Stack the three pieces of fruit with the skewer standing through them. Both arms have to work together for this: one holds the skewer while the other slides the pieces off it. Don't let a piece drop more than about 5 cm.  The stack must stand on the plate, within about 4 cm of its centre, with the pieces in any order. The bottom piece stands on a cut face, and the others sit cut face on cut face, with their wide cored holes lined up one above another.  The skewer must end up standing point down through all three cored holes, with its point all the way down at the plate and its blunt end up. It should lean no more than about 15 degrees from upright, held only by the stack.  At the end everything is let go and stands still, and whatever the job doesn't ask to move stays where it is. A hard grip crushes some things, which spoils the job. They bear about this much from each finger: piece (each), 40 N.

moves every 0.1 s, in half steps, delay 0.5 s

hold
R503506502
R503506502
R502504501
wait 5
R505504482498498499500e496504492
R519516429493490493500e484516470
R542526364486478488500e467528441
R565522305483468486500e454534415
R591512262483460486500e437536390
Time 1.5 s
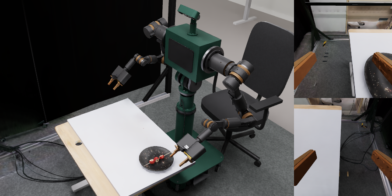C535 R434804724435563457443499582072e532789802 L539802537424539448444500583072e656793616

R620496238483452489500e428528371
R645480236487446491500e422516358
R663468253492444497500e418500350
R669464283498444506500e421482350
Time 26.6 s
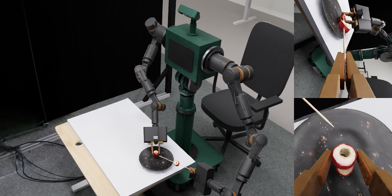C535 R514829578503570429400499496031e488759701 L559815535451531582514410542001e639758530

L504500501479506520500
R500500500501500498518 L502500501480504518500
R500500500501500498518 L502502501479504517500
R501488496500500500510e503506502 L503492502479504517500
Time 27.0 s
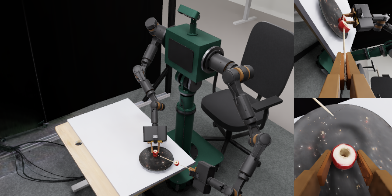C535 R513830580503570429400499496031e486760702 L559815535449536578525419553001e644758531

R502478494e503500499 L502480501479504517500
R503476492 L503478499478504519500
R501474491 L504480501478504519500
R501484496 L504490501489502509500
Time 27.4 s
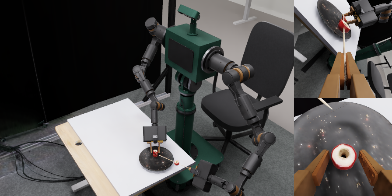C535 R513830581503570429400500496048e486760703 L559815535446541574539434564001e650757532

R499496497
hold
hold
hold
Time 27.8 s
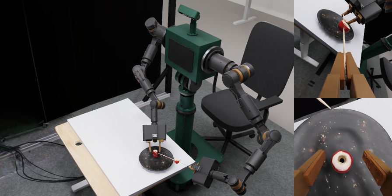C535 R513825579502570429400500496048e486760702 L559810535442545568549452573001e656756534

hold
R502498497497496501500e497500501
R508492488491486503500e493500503
R512486479484476506500e492498502
R512482475480470508500e489496502
R517478475476468510500e487496501
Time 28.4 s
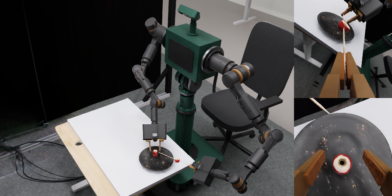C535 R513825579503570429400500496048e485759702 L559810535442545568550453573001e658756535

R518476481474468509500e486496503
R515478488477470509500e486496503
R511482495482476509500e489496502
R506490499491486506500e493498503
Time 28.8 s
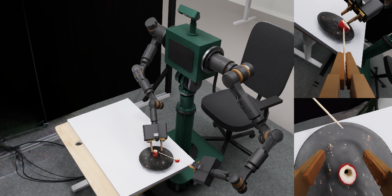C535 R516821574513562422402494479048e483758702 L559810535442545568550453573001e658756535

Re497500501
hold
hold
hold
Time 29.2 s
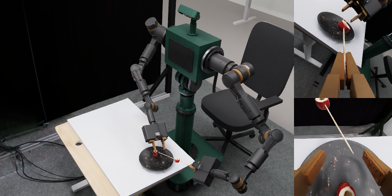C535 R521816571528549417410482459048e481758703 L559810535442545568550453573001e658756535

hold
L475512522e489512502
L418530570501500498500e463538509
L375528609e442554514
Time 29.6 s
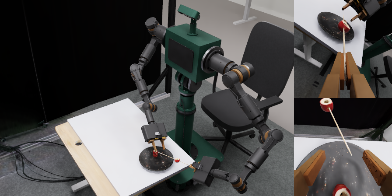C535 R520816571529548417412481458048e480757703 L559810535442545568550453573001e657756535

L395508591501502503500e449542511
L456498540e475518505
L490498508
hold
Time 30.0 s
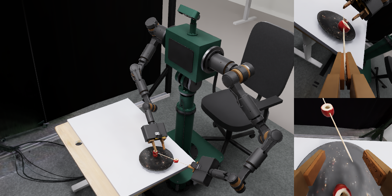C535 R520816571529548417411481458048e480757703 L552815541442546567548452574001e655759536

hold
hold
R506504492498500499495
R512510482498500499495
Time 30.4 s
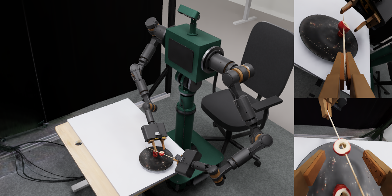C535 R520816571529548417411481458048e481757702 L539816553442545568550453573001e648765537

R515512478500498500493
R515510478501498498495
R507506486502500501493
R503504495501500503493
R502500497500500500493
R501500498500500500493
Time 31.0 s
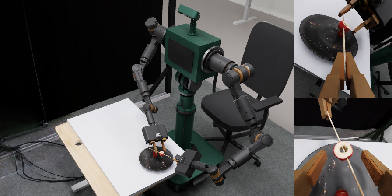C535 R522818568530548417411482457042e485756700 L539816553442545568549453573001e648765537

R500500500500500500493e505508503
R500500500500500500493
R497502501500500500493 L510498492
R496502502498500499495 L517496485
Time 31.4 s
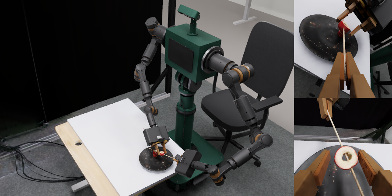C535 R523819566530548418411482457033e489754697 L539816553442545568550453573001e648765537

R495502504500502500495 L518496484
R494504505501502498506 L518496484
R495502504 L521496483
R494502505 L521496483
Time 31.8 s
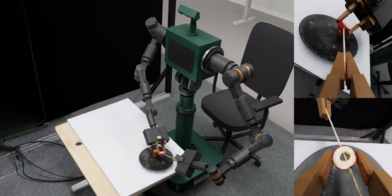C535 R523818566530548418412482457029e489754697 L539815553443545568550453573001e648765537

R494502505 L520496482
R492502504 L520498482
R493502503 L518496484
R493502503 L518496484
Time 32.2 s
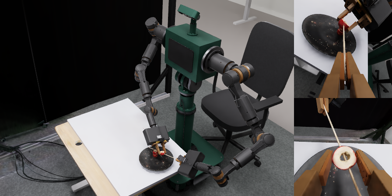C535 R523818567530547417411482458029e488755698 L543814550443545569550453573001e651763537

R492502504 L520496482
R494502505 L520496482
R494502505 L521496483
R493502503 L520496485
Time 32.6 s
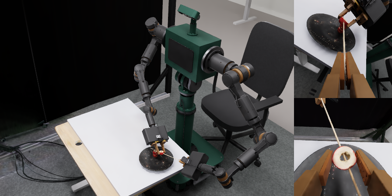C535 R522819568530547417411483458029e487756699 L547813546442545569550453573001e653761536

R493502503 L518498484
R495502504 L520498482
R494500501 L512498489
R496500502 L510498492
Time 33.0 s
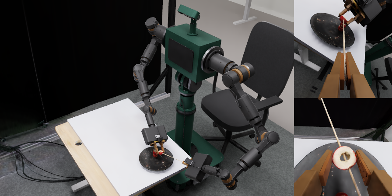C535 R521819569530547417411483458029e485756700 L552812543442545569550453573001e655759536

R495502504 L513496487
R493502503 L511498488
R494500501 L510498490
R496500502 L511498491
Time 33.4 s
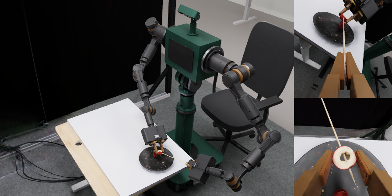C535 R520819569530548417411482457029e484757700 L555811540442545568550453573001e656758535

R495502504 L512498489
R496502502 L510498492
R497500501 L507498493
R496500502 L507500493
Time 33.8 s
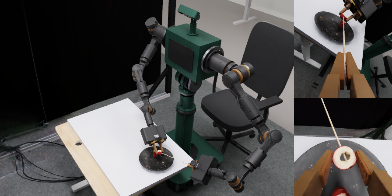C535 R519820570530548417411483457029e484757701 L558811537442545569550453573001e657757535

R494502501 L507500493
L509498494
R499500502 L506498495
L504500498
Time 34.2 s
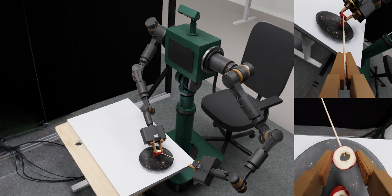C535 R519820570530548417411482457029e483757701 L560810536442545568550453573001e658756535

R497502501509512497500
R494502501518524495500
R496498499519526493500
R498498499518526491500
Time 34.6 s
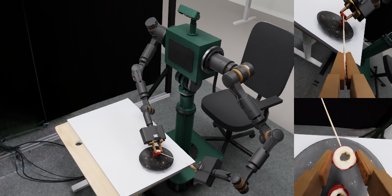C535 R518820571530548417411482457029e483757702 L561810534442545568550453573001e658755535

R497498498517526492500
R496498499519526493500
R498498499519526493500
R497496498516526494500e544492481
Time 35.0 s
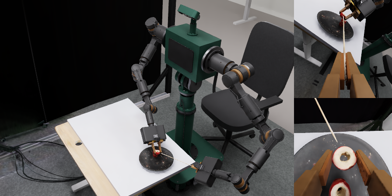C535 R516821571519556420405489469029e484756700 L562810534442545568550453573001e658755535

R497496501509516497500e528506495
R503500502
R498502503
R497500505
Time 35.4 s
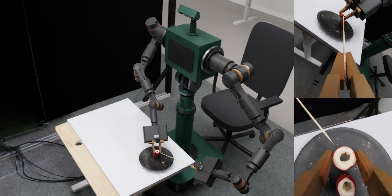C535 R516822572507567426401498489028e488753697 L562810534442545568550453573001e658755535

R495502504
R497502505
R496500502e502516511
Re504514508
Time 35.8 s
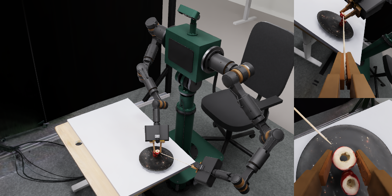C535 R516821572503571429400500496028e492753695 L562810534442545568550453573001e658755535

hold
hold
hold
hold
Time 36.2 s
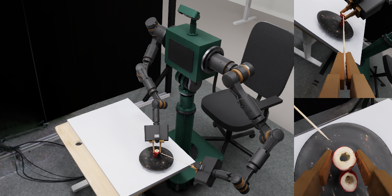C535 R515822573503571429400499495028e491754696 L562810534442545568550453573001e658755535

hold
hold
R499504509 L497490498488504504500
R496506517 L492478497476508508500
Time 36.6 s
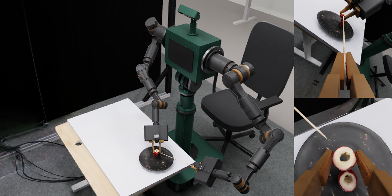C535 R515822573503571429400500496028e491755697 L562810534442545568550453573001e659755535

R495508521 L494474501474508506500
R495508521 L496476502474508506500
R495510518 L495476504474508506500
R495508518 L495476504475508505500
R497506512 L496478507475508505500
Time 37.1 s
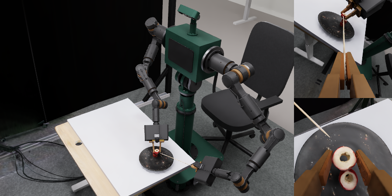C535 R515822574503570429400500496028e490756698 L561807533442549565553461576001e660753535

R497506508e499514512 L496478507474508506500
R498502503e503512509 L499486504485506504500
L498488506489506502500
L497486505483506503500
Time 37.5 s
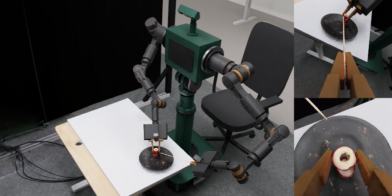C535 R514824579503570429400500496028e486759701 L559802534444559558559480578001e664749534

L495486504483506503500
R500500500500500500520 L497488505486506503500
R502500501500498500520 L497486505485506504500
R500500500500500500512 L497488505486506503500
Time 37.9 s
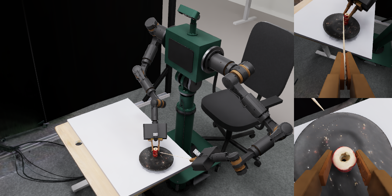C535 R514825580503570429400500496028e486760703 L558798535444565551563494577001e667746534

L498490503489504502500
R502488497 L494484505483508503500
R502478494 L492480509478512504500
R500474490 L490478508477512506500
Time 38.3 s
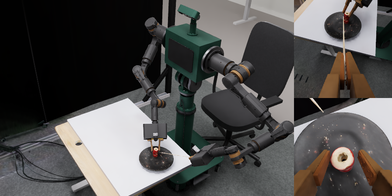C535 R514825580503570429400500496047e486760703 L557795536444569545567505574001e668744534

R501474491 L490478508477514506500
R501486496 L494488505486508503500
R499496497 L499496502
hold
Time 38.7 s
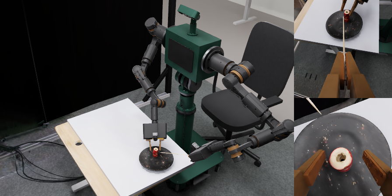C535 R513823579502570429400500496048e485760702 L556791537445574539571516568001e669741533

Re504508505
Re504508505
hold
hold
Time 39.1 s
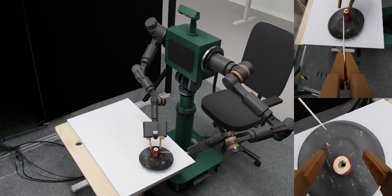C535 R513819578503570429400500496048e485758701 L555789538445576534574525562001e669739532

hold
R499504509497498501500e495512511
R498510525493498500500e480530533
R497514544490500500500e473546554
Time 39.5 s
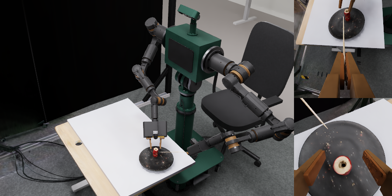C535 R513819578503570429400500496048e485759702 L555788538445576534574525562001e669739532

R499512555487500498500e471554567
R501506552487502498500e477550566
R499504538491502499500e486532546
R499504516e494514520
hold
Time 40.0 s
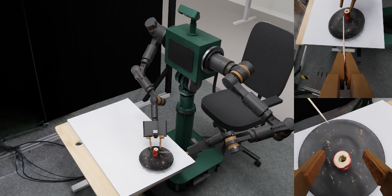C535 R513820582503566425400499495048e482764708 L555788538445576534574525562001e669739532

hold
hold
hold
L498502499e497502498
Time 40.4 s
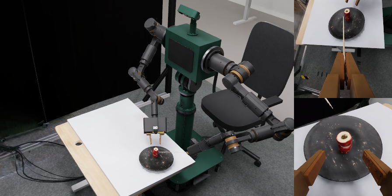C535 R514821590503561421400500496048e478771717 L555788538445576534574525562001e669739532

L495502494496506502500e491512499
L492500487491514506500e483524500
L484500484487520508500e473536501
L476500486484526509500e458544498
L465494488482532512500e443548495
L454490493481538514500e428548492
L444484501480544515500e413544489
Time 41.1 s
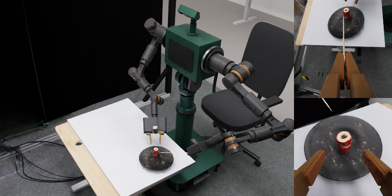C535 R514821590503561421400500496048e478771718 L554789537446577535577528557001e666742532

L435476507478548514500e398536486
L430468511477552513500e385524485
L425458514475554515500e380508484
L424450519474554514500e379494486
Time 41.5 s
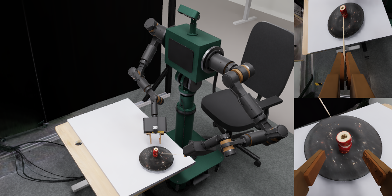C535 R514821590503561421400500496048e478771718 L548790535450578538586540531001e655751531

L430444521473552511500e381480487
L438440521474548509500e390470491
L447442517477544509500e404464493
L458448512479536505500e421464495
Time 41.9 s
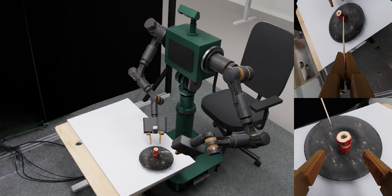C535 R514821590503561421400500496048e478771718 L535784537458581542585550488001e632756528

L469460510484526502500e441470498
L481474507492514502500e467480499
L492488502e488494499
hold
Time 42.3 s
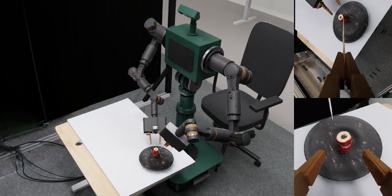C535 R514821590503561421400500496048e478771718 L522773541469586540570549448001e611752526

hold
hold
hold
L498502513496506499500e492502504
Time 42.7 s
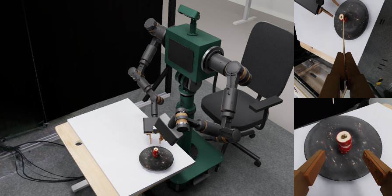C535 R514821590503561421400500496048e478771718 L518768542473589537562545436001e601747526

L493504546483522500500e469506513
L488500581470540501500e443510524
L487492605459550506500e423508535
L484480612455554513500e415506544
L484468610454554517500e410502550
L485460596459546521500e419496549
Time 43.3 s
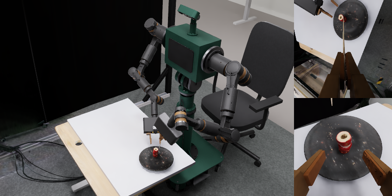C535 R514821590503561421400500496048e478771718 L518768547475591533558541429001e596748528

L488460574469534520500e438494542
L494474544482520512500e462496527
L498490518495508504500e486498510
L499498504
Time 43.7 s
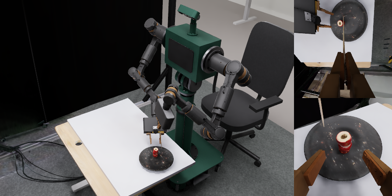C535 R514821590503561421400500496048e478771718 L515765569477597510522515404001e581749535

hold
hold
hold
L498508499e504506501
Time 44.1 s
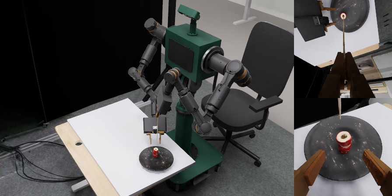C535 R514821590503561421400500496048e478771718 L514759580468595500504501400001e571748542

L494526498e512518501
L494530501e513520502
L499516502e507510500
hold
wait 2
